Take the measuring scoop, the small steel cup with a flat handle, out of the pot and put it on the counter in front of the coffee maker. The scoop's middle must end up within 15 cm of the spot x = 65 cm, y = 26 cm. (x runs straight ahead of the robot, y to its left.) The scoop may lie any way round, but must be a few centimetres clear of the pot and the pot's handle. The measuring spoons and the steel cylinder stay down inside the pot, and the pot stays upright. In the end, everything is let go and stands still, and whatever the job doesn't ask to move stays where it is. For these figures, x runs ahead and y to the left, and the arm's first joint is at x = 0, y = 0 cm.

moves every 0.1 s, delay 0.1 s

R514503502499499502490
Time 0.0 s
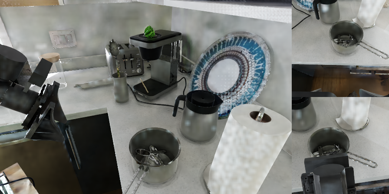C532 R443585337572566522530500405074

R529506504499498504490
R529508505498498504500
R532515505498497506488
R532517505497496507486
R537514506498496507500
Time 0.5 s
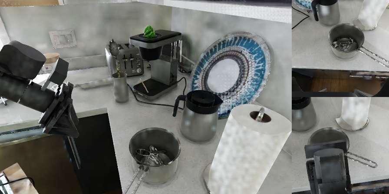C532 R454586339570568523532499405048

R539518506497496508490
R536523505497496510486
R533524505497496510500
R532527504497496511491
R531529504497496511487
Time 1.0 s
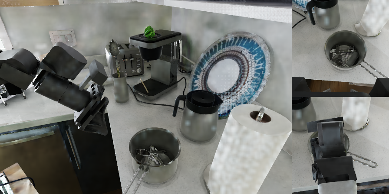C532 R472589342565572523535499406027

R525528503497496511500
R525531503497496511495
R522531502497496511493
R518529501497497510500
R513529500497497510500
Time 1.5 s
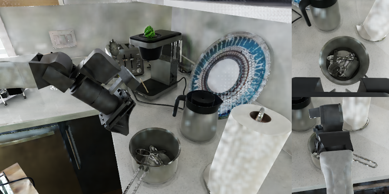C532 R486595344561576524538498408021

R509527500497497510500
R509525500498497509500
R507525499498498509500
R503525498498498509500
R501524498498499509500
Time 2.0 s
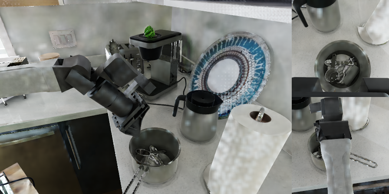C532 R492598345558578524540498408020

R500524499498499509500
R501524499499499508500
R501524499499499508500
R500524498499499508500
R499522498499499508500
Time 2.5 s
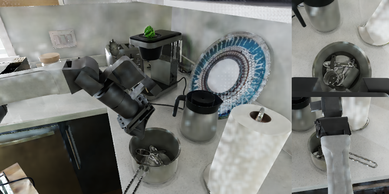C532 R495600346556579524541498409020

R496521497499499507500
R494520497499499507500
R494519497499499507500
R494519498499499507500
R494519498499499507500
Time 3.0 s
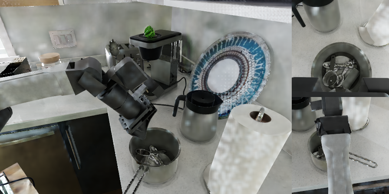C532 R495601346555580524541499409020

R496517498499499506500
R497513499499500504500
R499506499
hold
R501498500
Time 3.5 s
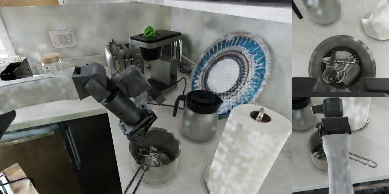C532 R494606345550583523542500409020

R501498500
R501498500
R501498500
R501498500
R501498500
R501498500
R501498500
R501498500
R505508504502500500500
R509519507503499502500
R513531510505499504500
R516543513507499506500
R515549514508499507500
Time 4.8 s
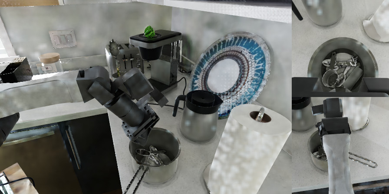C532 R497611347549583526543503410020

R512544513508499507500
R510528510507500504500
R508520509506500503500
R504515508505500502500
R504516507505500503500
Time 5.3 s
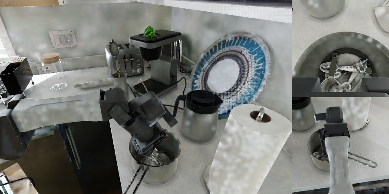C532 R500624350543585531543511410020

R501516505504500503500
R499520504503500505500
R497520502502500505500
R496520501502500505500
R496519501502500505500
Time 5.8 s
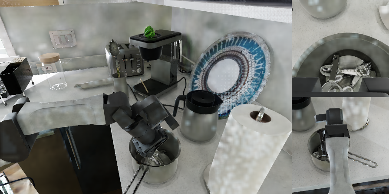C532 R500627351541585533543514411020

R495519500502501506500
R496517500501501506500
R495518500501501506500
R495516500501500505500
R493512499501500505500
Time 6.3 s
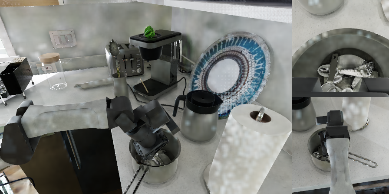C532 R500631351539586534543515411020

R494510500501500504500
R495508500501501504500
R495508500501501504500
R496507500501500503500
R496506500501500503500
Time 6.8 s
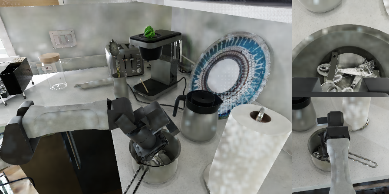C532 R500631351538586534543516411020

R497506500
R497506500
R498505500
hold
R501498500
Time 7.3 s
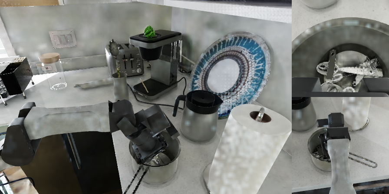C532 R499634351536587535542518411020

R501498500
R501498500
R501498500
R501498500
R501498500
R501498500
R501498500
R501498500
R503498500500500498480
R504498500500500498480
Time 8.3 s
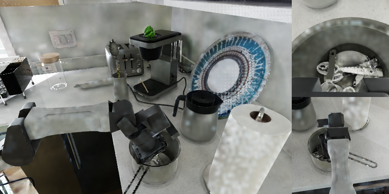C532 R499633351536587535542518411007

R505493500499502497493
R506488500498503495495
R507479501498504494495
R508471500498505492495
R507457500498505490495
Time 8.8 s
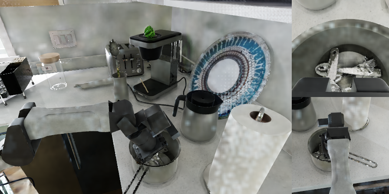C532 R499633350537587533539517410006

R507445500498505488495
R503430499501502487495
R498419499505498486495
R496414500509495486495
R494415502511494485495
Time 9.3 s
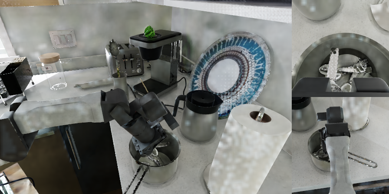C532 R500618350546583532538514409006

R495438501508494489495
R496461500505496493495
R497480503503496496495
R496488504502497498495
R496488503501497498495
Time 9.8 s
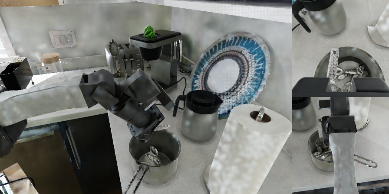C532 R500606350551577538541517411006

R497488502501497498495
R497489502501498498495
R498488502501498497495
R500489501501499497495
R501490501500500497495
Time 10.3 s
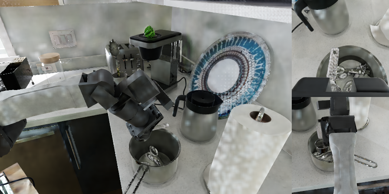C532 R498605350550577540544518412006

R503493501
R503497500
R503499499
R503499499
R503499500
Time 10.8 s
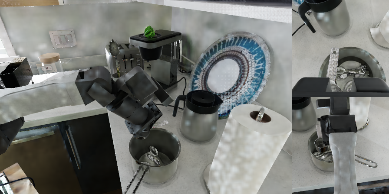C532 R499603350551576541544518412006

hold
hold
R500502498
R500503499
R499504499
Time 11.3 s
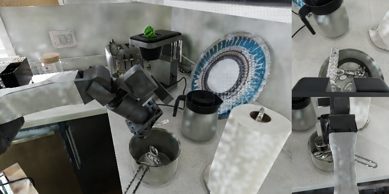C532 R499602350552575540544517412006

R499503500
R499503500
R494504514501499501495
R489505528502498502495
R488504531502498502495
R488499540502497500495
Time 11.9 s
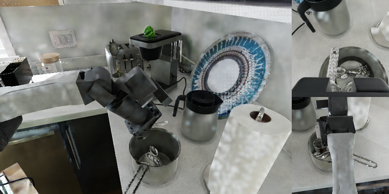C532 R497605354549577540544518412006

R488496542503498499495
R487496540503499500495
R487498541503499500495
R488502542502499500495
R488505539502499501495
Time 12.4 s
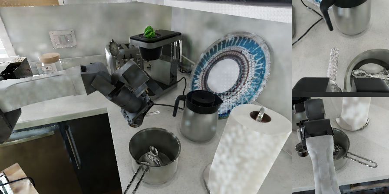C532 R492606371547577544549519415006

R488510539501499501495
R488515539500499501495
R489521536500499502495
R490528535499498503495
R491534535498497503495
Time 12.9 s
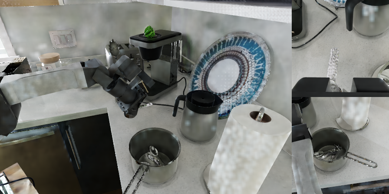C532 R486607386545576547553520417006

R493540532497498504495
R493551530496497505495
R494555528495497505495
R495551525495497503495
R498540517496498502495
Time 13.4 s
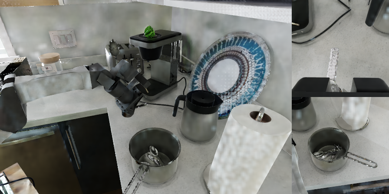C532 R482619398541579546557517420006

R499535513497498502495
R500534510497498502495
R500535509497498502495
R499536509497498502495
R498532509497497502495
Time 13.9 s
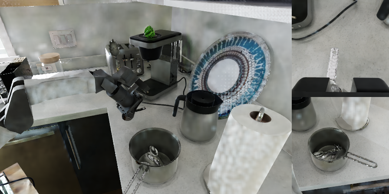C532 R482625401540580545558516420006

R498529508497497502495
R497530507497497502495
R498530506497498502495
R498528506497498502495
R497530506497498503495
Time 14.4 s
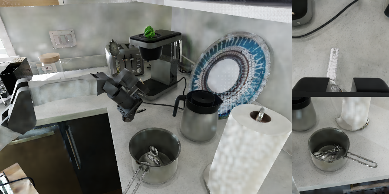C532 R481628403540580545560515421006

R497529504497498503495
R497526503497498503495
R498521502498499502495
R498519502498499502495
R498519502498499502495
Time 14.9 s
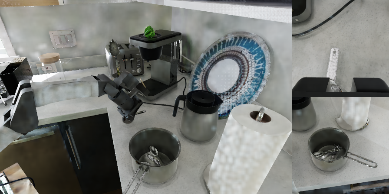C532 R481631404539581544560514421006

R497519502498499502495
R497518502498499502495
R498514501
R498509500
R500503499
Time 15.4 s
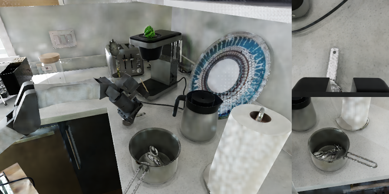C532 R480636404537582543561514422006

hold
hold
R500499499500500500518
R500499499500500500518
R500499499500500500517
hold
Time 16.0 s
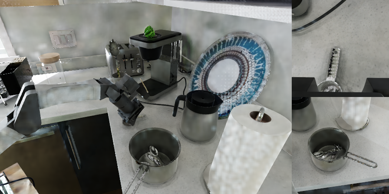C532 R481636405537582543561514422023

hold
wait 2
R500492500
R500484500501500499500
R500472501502500497500
R500464500503500497500
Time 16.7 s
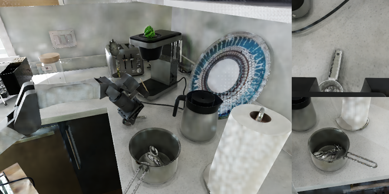C532 R481634405538582544561514422023

R497449498504500495500
R495433496505500494500
R489423493505500494517
R483422488504500496517
R473432481500500500528
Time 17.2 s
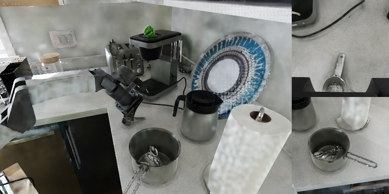C532 R479619404541579546561513422042

R465446475497500505518
R471467479496500506510
R479480485497500505500
R488487491499500503500
R492487495
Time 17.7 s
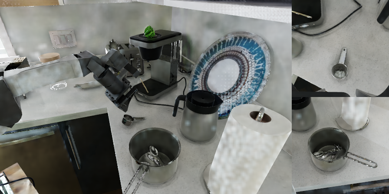C532 R472609398537582543561514422060

R495485496
R496485497
R496485497
R498485498
R499489499
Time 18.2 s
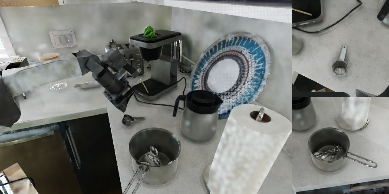C532 R471606398537582544561514422060

R500496500
hold
R500504501
R500504501
R500503501
R500504501
R501503501
R501503501
R501503501
R501503501
R501503501
R500503501
R500503501
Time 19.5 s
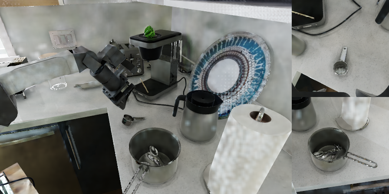C532 R471604397538581545561514422060

R500504501
R500504501
R500504500
R501504500
R501504500
R500504500
R500503501
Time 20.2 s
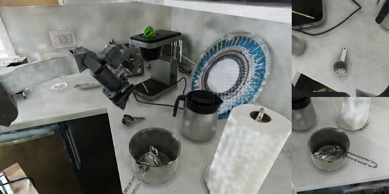C532 R471605397538581544561514422060

done
